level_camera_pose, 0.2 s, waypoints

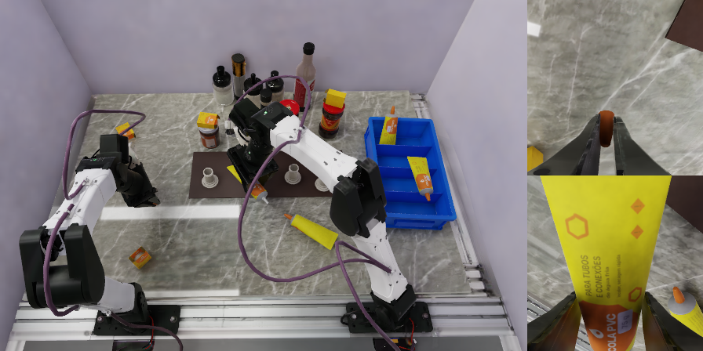R -28 834 494, -29 96 2, 80 23 56, 41. L -291 867 465, 14 92 36, 87 -29 39, 11. Camera 957, 0 85 53, 100 0 0
R493709373471596502580523556041 L427717366514592536587471539011

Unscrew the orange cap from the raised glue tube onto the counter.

R487710373470596502546512588000 L423717367509594533587476543000
